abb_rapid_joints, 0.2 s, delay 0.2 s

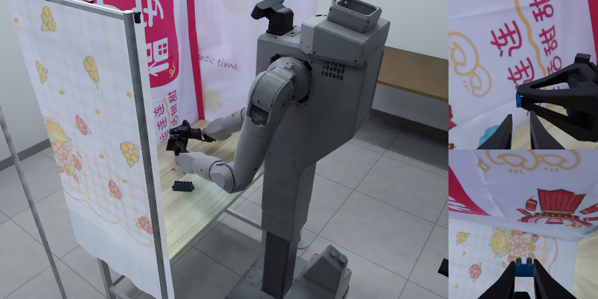R joints -32 0 -2 20 -50 -35 69, 724 -74 163, 62 74 27, 20 18 -96, 17. L joints 13 4 -26 -59 -7 -24 7, 687 -41 167, 82 -57 2, -54 -80 -27, 16. Torso joints -135. Base. Camera -555 1282 1311, 47 -68 -56, -82 -57 0
T_ROB_R: MoveAbsJ [-31.7,-0.5,-1.7,19.9,-49.5,-35.4,68.6], vmax, fine, tool0;
T_ROB_R: g_MoveTo 17.2;
T_ROB_L: MoveAbsJ [13.4,3.7,-25.7,-59.0,-7.0,-24.1,6.9], vmax, fine, tool0;
T_ROB_L: g_MoveTo 16.2;
Set_torso [-135.0];
Set_base [0.0,0.0,0.0];

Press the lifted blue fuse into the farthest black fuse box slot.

T_ROB_R: MoveAbsJ [-31.8,-0.3,-1.8,19.7,-49.5,-35.6,68.6], vmax, fine, tool0;
T_ROB_R: g_MoveTo 3.4;
T_ROB_L: MoveAbsJ [13.7,3.7,-25.9,-58.6,-7.0,-24.1,6.9], vmax, fine, tool0;
T_ROB_L: g_MoveTo 17.0;
Set_base [-0.1,0.0,0.0];
